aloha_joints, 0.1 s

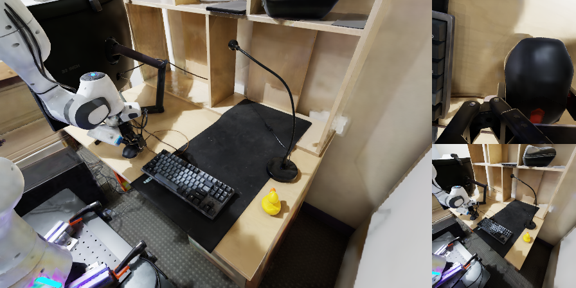R joints 44 22 -15 -145 23 175 -2, 448 202 44, 16 3 -99, -17 98 0, 67. Camera 104 -475 643, 61 44 -65, 58 -81 -1
[0.771, 0.384, -0.253, -2.526, 0.399, 3.047, -0.042, 0.75]

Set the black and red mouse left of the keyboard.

[0.684, 0.446, -0.161, -2.520, 0.430, 3.122, -0.066, 0.30]
